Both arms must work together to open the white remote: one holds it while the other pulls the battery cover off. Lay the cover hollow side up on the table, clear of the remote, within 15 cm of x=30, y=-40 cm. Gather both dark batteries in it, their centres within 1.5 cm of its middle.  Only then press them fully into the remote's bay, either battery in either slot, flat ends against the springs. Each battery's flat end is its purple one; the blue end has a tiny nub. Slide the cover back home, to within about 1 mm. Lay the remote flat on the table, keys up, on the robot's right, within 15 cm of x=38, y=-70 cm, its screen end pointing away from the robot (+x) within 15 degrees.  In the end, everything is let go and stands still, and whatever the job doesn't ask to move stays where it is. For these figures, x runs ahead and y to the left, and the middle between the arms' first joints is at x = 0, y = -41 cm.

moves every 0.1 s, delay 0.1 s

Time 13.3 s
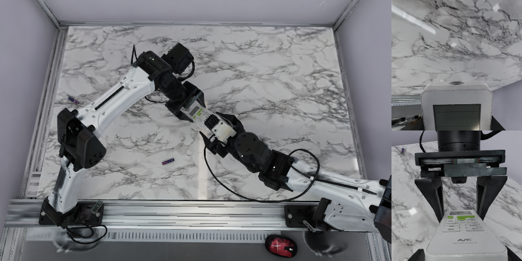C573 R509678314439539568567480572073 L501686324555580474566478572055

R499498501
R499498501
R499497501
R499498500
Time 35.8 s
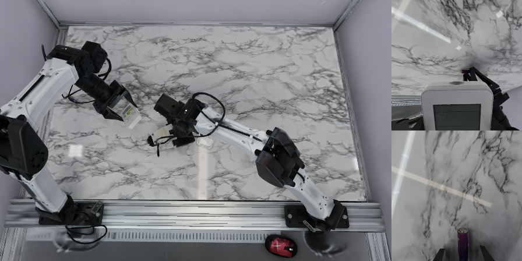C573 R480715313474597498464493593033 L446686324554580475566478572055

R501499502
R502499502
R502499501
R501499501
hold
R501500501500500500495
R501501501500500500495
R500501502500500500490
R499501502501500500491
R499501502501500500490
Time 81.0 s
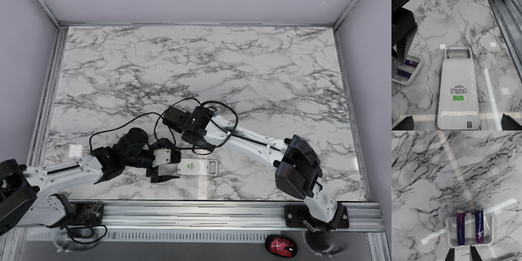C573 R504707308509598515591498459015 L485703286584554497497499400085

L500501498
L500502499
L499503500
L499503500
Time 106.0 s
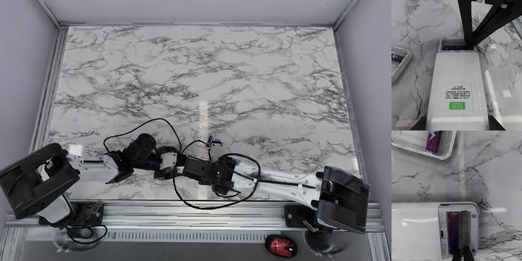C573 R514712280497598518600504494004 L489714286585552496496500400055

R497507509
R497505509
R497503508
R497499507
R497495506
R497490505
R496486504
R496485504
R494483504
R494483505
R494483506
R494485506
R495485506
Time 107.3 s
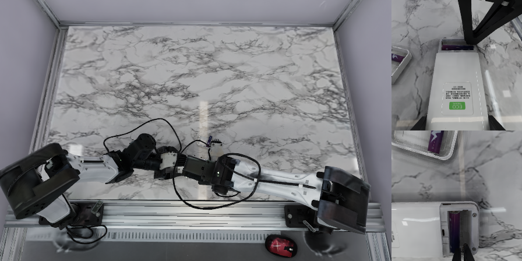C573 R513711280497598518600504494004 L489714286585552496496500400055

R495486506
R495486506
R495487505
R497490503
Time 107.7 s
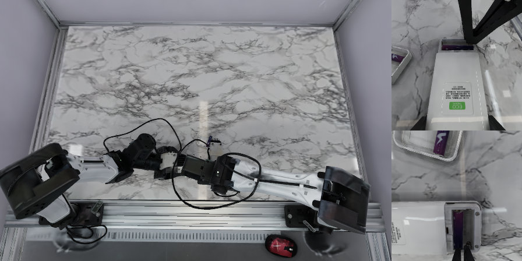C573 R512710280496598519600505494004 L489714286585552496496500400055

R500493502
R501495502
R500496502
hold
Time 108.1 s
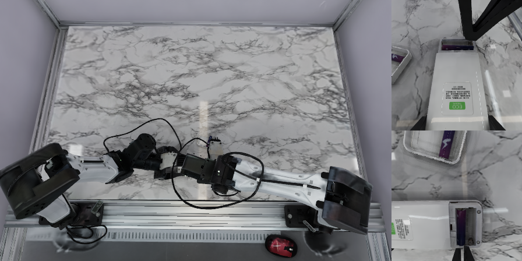C573 R512708281495598519600506494004 L489714286585552496496500400055

hold
hold
hold
R500502502500499500500
R500502506
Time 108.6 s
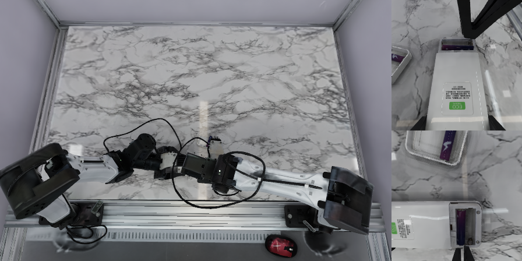C573 R512707281495598519600507494004 L489714286585552496496500400055

R501503512500498500500
R501504517
R500505519
R499506520
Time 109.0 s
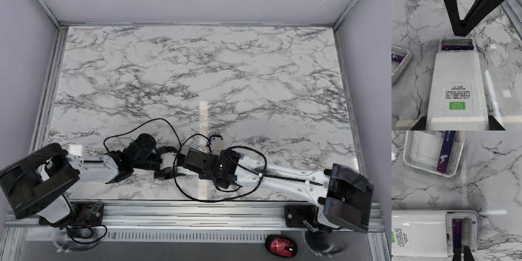C573 R514707285495598519600506495004 L489714286585552496496500400055

R497509514499500501500
R496513509
R495516503
R494518500
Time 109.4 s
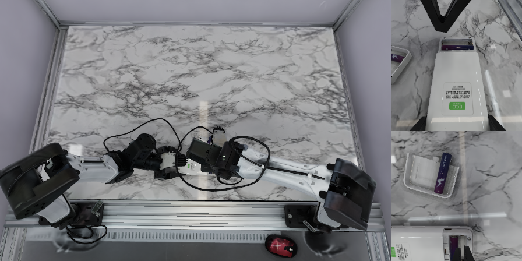C573 R515707290495598520600506494004 L489714286585552496496500400055

R495520499
R497521498
R499522497
R501521496497500498500
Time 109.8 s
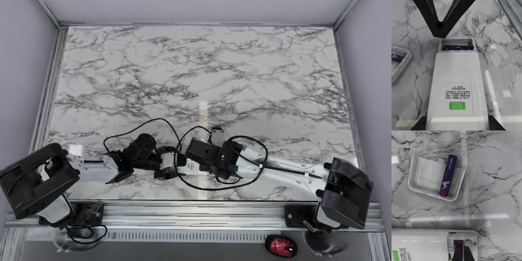C573 R513708290494598521600508494004 L489714286585552496496500400055

R502521495497500497500
R504521495497500496500
R504520495497500497500
R504519495497500497500
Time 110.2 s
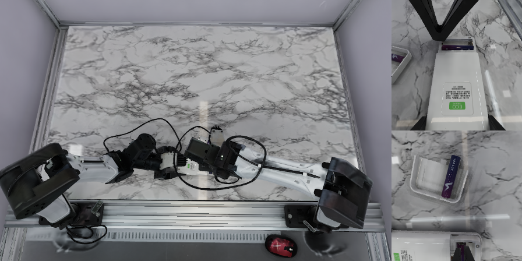C573 R513708290493598521600508494004 L489714286585552496496500400055

R504516495497500497500
R505513495497500497500
R505504495498500497500
R504495496
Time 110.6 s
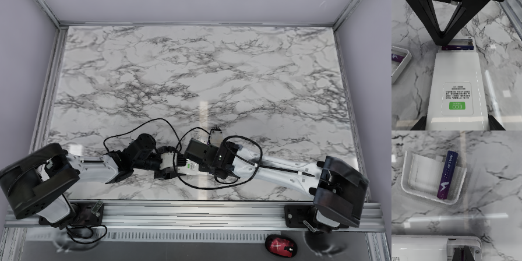C573 R513711290495598520600506494004 L489714286585552496496500400055

R503490497
R502486498
R500483499
R498482500
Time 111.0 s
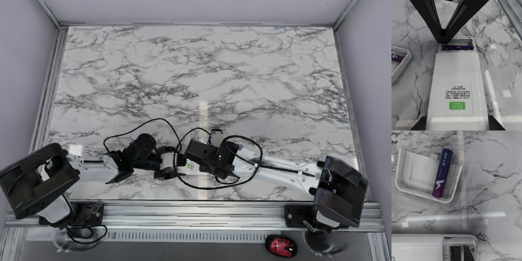C573 R514710290497598519600504494004 L489714286585552496496500400055

R498485500
R498487499
R498488500
R497488500
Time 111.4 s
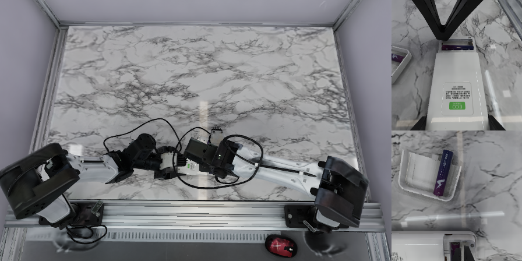C573 R514709290498598518600504494004 L489714286585552496496500400055

R497488500
R497488500
R497489500
R498491500
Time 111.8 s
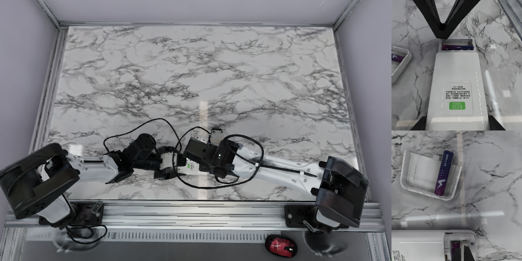C573 R514708290497598519600504494004 L489714286585552496496500400055

R498494500
R499498499
hold
hold
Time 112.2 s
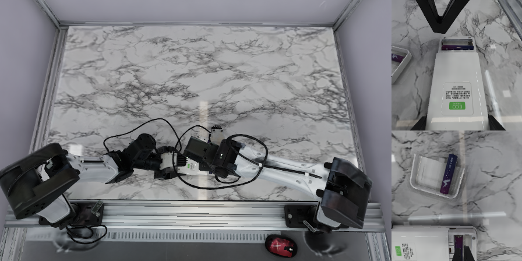C573 R513706290496598519600506494004 L489714286585552496496500400055

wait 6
R499503500500501501500
R498504500
R498508500
R498511500
R499514499
R500517498
R502520497
R503521497
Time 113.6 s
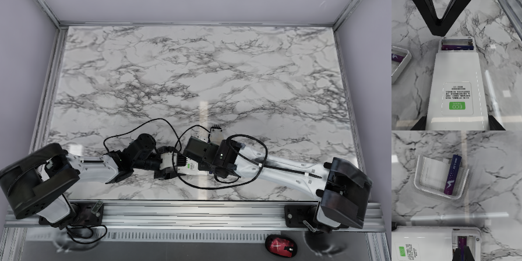C573 R512706290494598520600507494004 L489714286585552496496500400055

R502521497
R502522497
R502523497
R503524496499500497500
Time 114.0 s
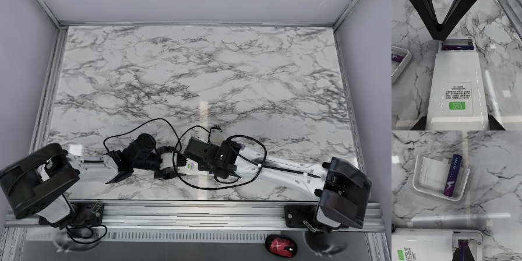C573 R512708290493598520599508494004 L489714286585552496496500400055

R504523496498500497500
R505521496498500497500
R504519496498500497500
R504518496499500497500
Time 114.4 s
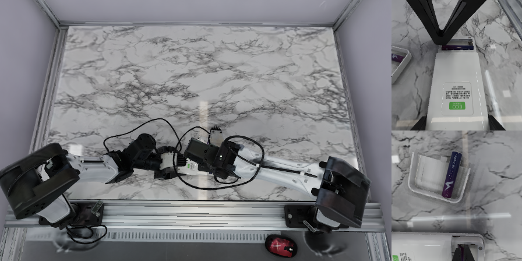C573 R512709290493598520599509494004 L489714286585552496496500400055

R504517496499500496500
R505517496499500496500
R505517496499500496500
R505515497499500497500
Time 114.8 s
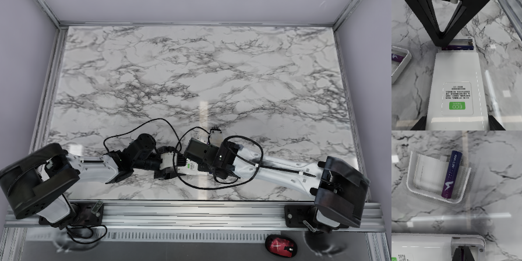C573 R512711290493598519599508494004 L489714286585552496496500400055

R503509497
R503509497
R503509497
R503509497
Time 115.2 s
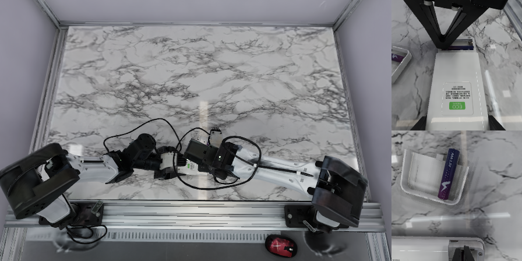C573 R513711290494598520599507493004 L489714286585552496496499400055

R503509497
R503509497
R503509498
R503509497
R503509497
R503509497
R504506497
R504503497499500497500
R505496497498500497500
R505489497498500497500
R508482494496499496500
R512477491494499494500
R513474498486504492500
R509471507480508493500
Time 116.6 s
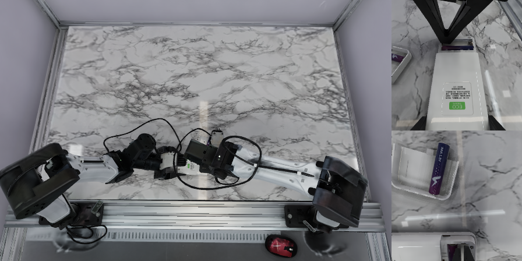C573 R515710288498599516600503493004 L489714286585552496496499400055

R501475533473517496509
R502484554468525497509
R501495557473523500508
R500501548481518503500
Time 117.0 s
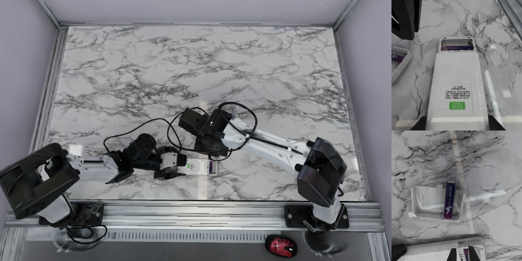C573 R511706302500600496597499475012 L489714286585552496496499400055

R503498520489508503500
R499492503495502503500
R498488497498500503500
R499487499
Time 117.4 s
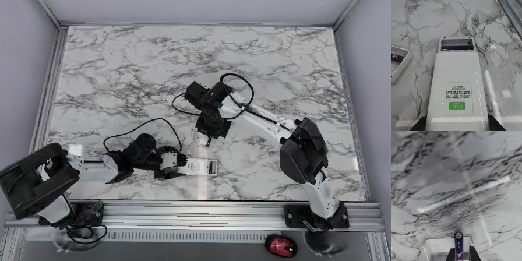C573 R513710312499599486593496464013 L489714286585552496496499400055

R499487499
R500487499
R500487499
R500487499
R500487499
R500488500
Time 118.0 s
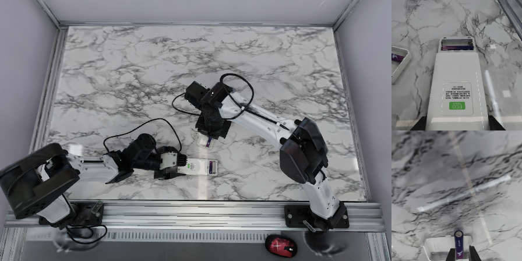C573 R513710311498599485593496464013 L489714286585552496496499400055

R499488502
R498489503
R498490503
R499493502
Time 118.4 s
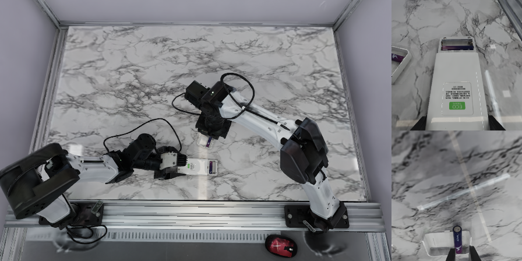C573 R512708311498599484593496463013 L489714286585552496496499400055

R500496501
hold
R500502500
R500503500
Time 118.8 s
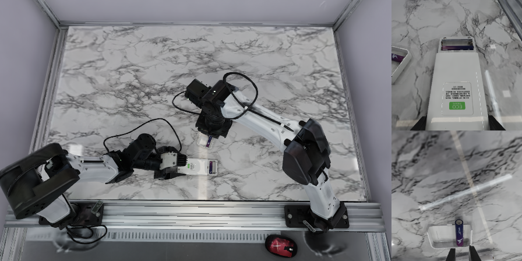C573 R512706311496599485593498464013 L489714286585552496496499400055

R500502500
R500503500
R500503500
R500502500
R500502501
R500502501
R500502501
R499504501
R498507501
R498511501
R497515502500499499500
R498517502
R499519501
R500520500
R501521499498500497500
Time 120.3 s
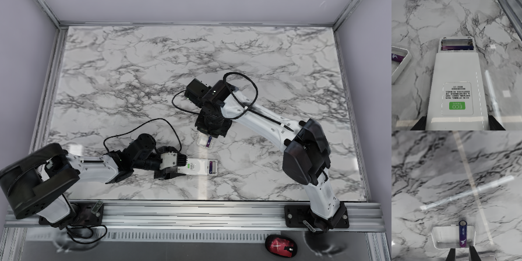C573 R511706312495599487593500464013 L489714286585552496496499400055

R503522498497500497500
R503523497497500496500
R503523498497500496500
R503524498498500496500
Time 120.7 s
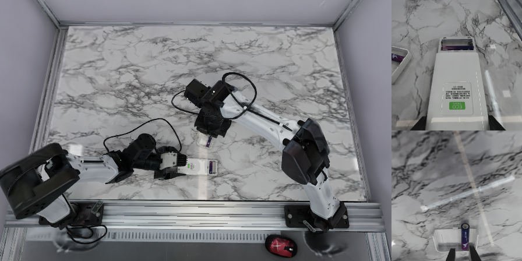C573 R511707312495599487593500464013 L489714286585552496496499400055

R503525498498500497500
R502525498498500497500
R503524497497500497500
R504523497497500496500
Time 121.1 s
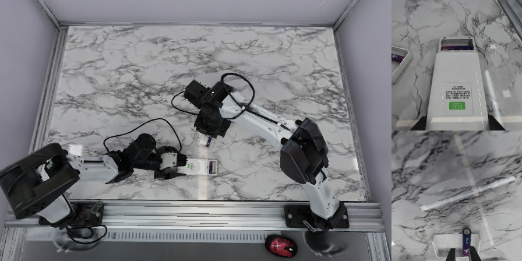C573 R511709313495599487593500464013 L489714286585552496496499400055

R505521496497500496500
R505520497497500496500
R504518497497500497500
R504518497497500497500
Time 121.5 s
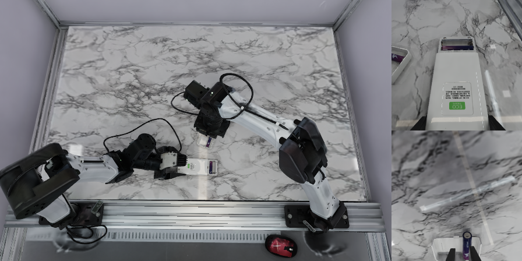C573 R511710312495599486593499464013 L489714286585552496496499400055

R504516497498500497500
R503511497
R502506498
R502506499
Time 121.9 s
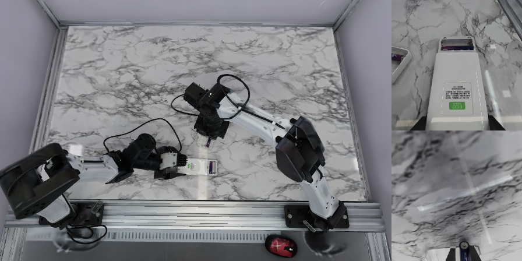C573 R511713312497599484593497464013 L489714286585552496496499400055

R501504499
R498499501
R498498501
R498498501
R498498501
R498498501
R498498501
R498498501
R498498501
R498498501
R498498501
R498498501500500500495
R498498501500500500495
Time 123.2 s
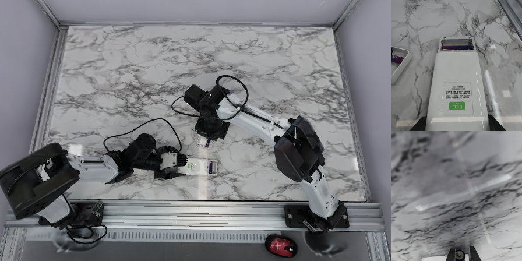C573 R512715311498599483593496464013 L489714286585552496496499400055

R499498501500500500494
R500498500500500500495
R500498499500500500495
R500498499500500500495
